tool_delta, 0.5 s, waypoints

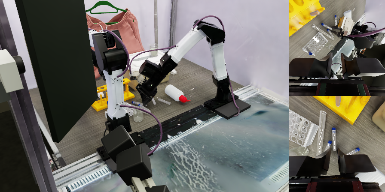R 1 696 1089, -54 82 19, 34 1 94, 24. L -120 527 1029, 64 69 34, 71 -70 10, 32. Camera 723, 0 52 85, 100 0 0

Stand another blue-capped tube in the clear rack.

R497500509500500499499 L500501500500500500501
